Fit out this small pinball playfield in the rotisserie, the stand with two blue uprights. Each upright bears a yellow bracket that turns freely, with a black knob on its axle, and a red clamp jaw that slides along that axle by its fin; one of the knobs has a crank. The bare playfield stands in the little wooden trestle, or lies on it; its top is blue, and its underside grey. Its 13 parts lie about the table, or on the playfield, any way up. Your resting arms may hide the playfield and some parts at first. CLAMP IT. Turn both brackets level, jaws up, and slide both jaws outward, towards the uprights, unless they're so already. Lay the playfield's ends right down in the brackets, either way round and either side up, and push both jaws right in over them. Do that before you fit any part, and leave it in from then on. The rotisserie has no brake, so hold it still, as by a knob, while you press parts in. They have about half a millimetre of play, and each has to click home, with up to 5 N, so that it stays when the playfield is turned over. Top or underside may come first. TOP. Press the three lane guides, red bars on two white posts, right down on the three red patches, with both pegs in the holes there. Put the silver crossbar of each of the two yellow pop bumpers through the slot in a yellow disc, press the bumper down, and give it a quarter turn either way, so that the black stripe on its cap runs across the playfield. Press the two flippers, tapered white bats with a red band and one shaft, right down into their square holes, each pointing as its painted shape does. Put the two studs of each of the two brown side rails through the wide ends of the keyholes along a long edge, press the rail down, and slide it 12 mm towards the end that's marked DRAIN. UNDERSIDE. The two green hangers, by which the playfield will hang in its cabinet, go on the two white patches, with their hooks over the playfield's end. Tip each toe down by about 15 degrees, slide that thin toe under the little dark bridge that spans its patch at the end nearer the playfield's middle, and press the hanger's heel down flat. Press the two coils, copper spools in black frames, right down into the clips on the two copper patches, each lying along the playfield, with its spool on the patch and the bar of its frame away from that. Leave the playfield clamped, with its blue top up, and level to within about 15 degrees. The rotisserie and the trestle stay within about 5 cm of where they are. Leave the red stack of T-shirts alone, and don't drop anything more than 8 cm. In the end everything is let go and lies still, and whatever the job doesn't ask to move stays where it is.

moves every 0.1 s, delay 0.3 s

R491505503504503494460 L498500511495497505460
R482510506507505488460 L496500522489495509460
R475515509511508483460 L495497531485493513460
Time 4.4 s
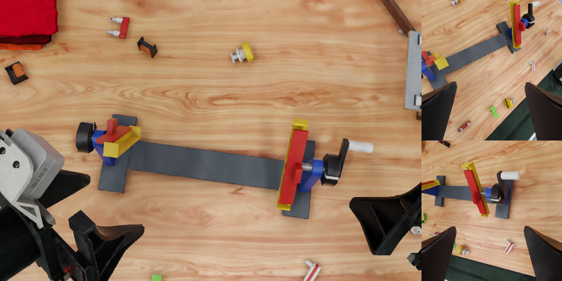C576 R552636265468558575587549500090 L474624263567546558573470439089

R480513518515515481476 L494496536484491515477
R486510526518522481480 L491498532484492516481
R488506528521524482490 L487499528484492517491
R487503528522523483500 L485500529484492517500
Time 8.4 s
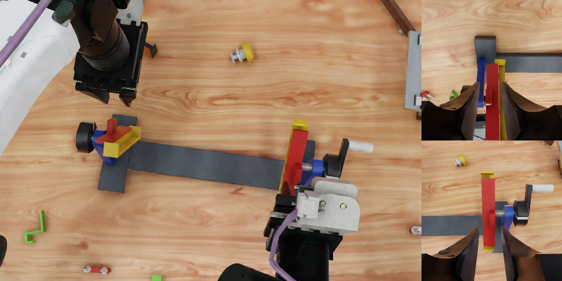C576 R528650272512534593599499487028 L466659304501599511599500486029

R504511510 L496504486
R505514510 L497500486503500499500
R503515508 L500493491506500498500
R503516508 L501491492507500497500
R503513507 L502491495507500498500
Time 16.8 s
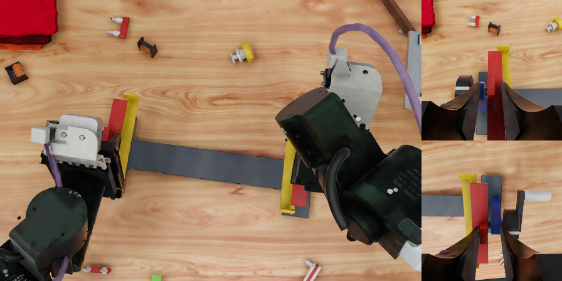C576 R536657282505586550599501489027 L463656291513531594599501486028

R496459502 L501459500
R504455505505506506500 L501452501501505499500
R513458507508510509500 L500453500499511501500
R523473508512516513500 L498468498497518504500
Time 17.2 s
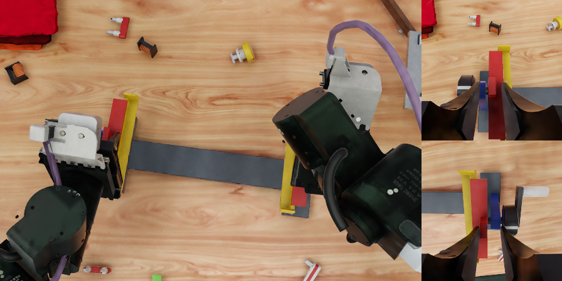C576 R536653281506587549599499489027 L463651291513532594599501486028

R529480511516519516500 L500481497496524506500
R530490512518521518500 L504493495495529507500
R527495516520521518500 L508497494495532507500
R522495522522521519500 L511493493496534505500
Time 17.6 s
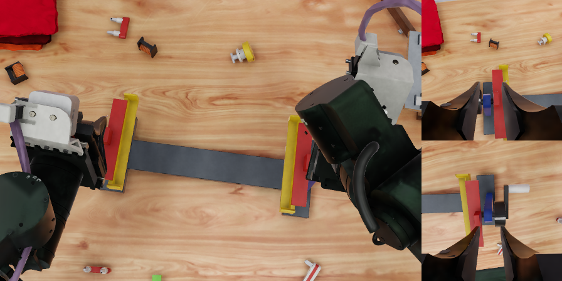C576 R543646281508585553598505479027 L460639293520531593598502479028

R521493526523521520500 L513489493497535504500
R522490527524521520540 L514488493498536503500
R522488528525521521540 L515491493498536504500
R522488528526520521540 L514495492497536504472
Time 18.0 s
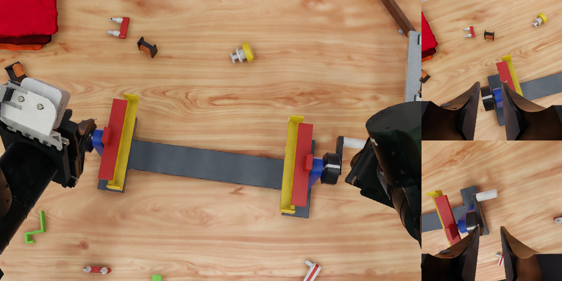C576 R555651280511579560590517460027 L457641293538539584590506456028

R521487527526519521524 L513497490497536504472
R521487527526518521520 L511498490498536503482
R519485528527517521509 L510499489498535503500
R520485528527517520500 L510501489497535502500
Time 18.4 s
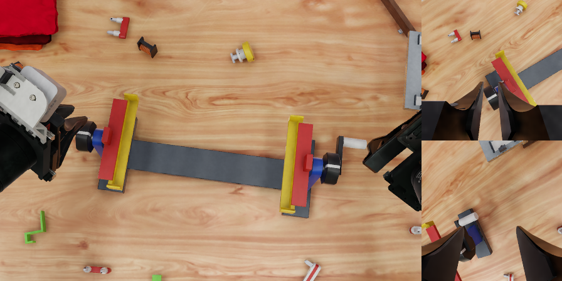C576 R568654283519570568574536443083 L457641294559546567572507431000

R520483528528516520500 L509503488497535502500
R521482528528516519500 L508505487497535501500
R523480528529516519500 L506507485497534501500
R523479528529516518500 L506508484496534501500
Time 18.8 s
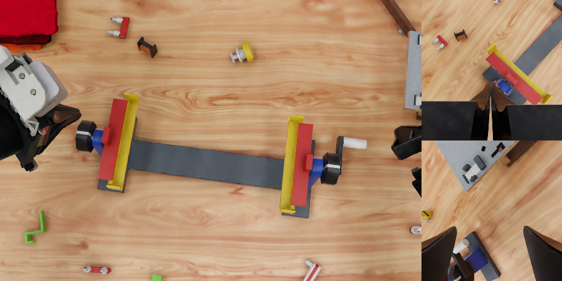C576 R577658285525564573557551436088 L457644294570551549553508416000

R524478527530516518500 L506507484496534500500
R525478527530516517500 L505507483495533500500
R526479527530516517500 L504507481494532499500
R516476525526510513500 L505502480495524498500
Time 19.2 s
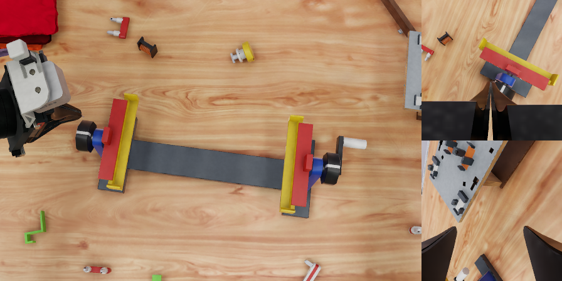C576 R587661287534557575536566434088 L456648295578557526527507404000

R514474524526508511500 L505499479495522497500
R513471524525507510500 L505497480495519497500
R516474522524508509500 L504496484494518497500
R510476519520505507500 L504496486494513497500
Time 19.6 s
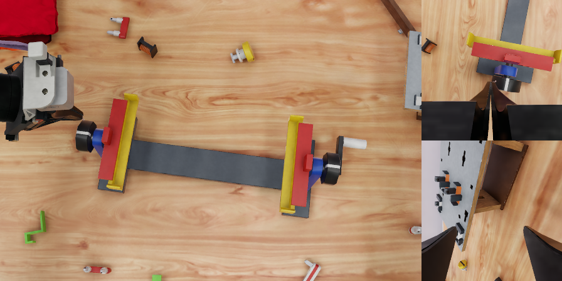C576 R595663290541551576517577439088 L455654294578562505502505400000

R508475518519504506500 L504495485494508497500
R507474517519503505500 L504492485495505497500
R509476516518504505500 L504490487495502497500
R509479514516503505500 L504491488494501497500
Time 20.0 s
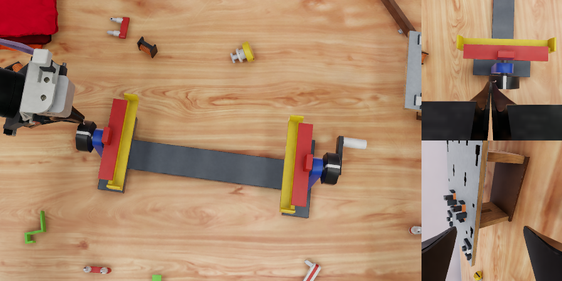C576 R599664292546547576506583445088 L455655293578562493488505401000

R509479514516503504500 L504491489494500497500
R509478514516503504500 L504492489494500497500
R507479514516503504500 L504494491495500497500
R505478513514501503500 L504495494496500498500
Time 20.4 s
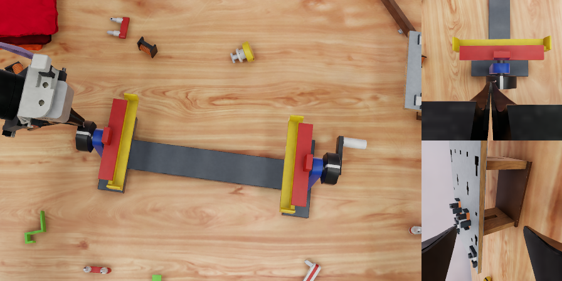C576 R602664293549544575499586450088 L455654292578561492486505401000

R503476512513500501500 L504496498
R502476511512499500500 L503497500
R500477511512499500500 L502500501
R500478511511499500500 L502501501
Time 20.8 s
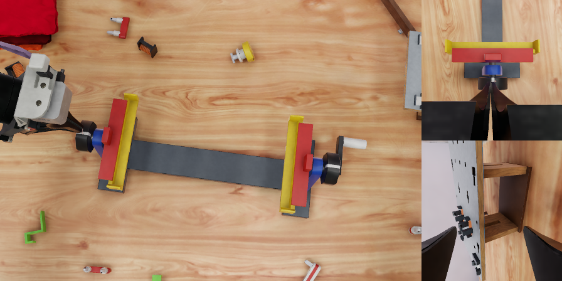C576 R604664293550543575495588453088 L455652290579560489486500401000

R500478510511499500500 L501502501
R500481509509498500500
R500484508508498500500
R499488506505498500500
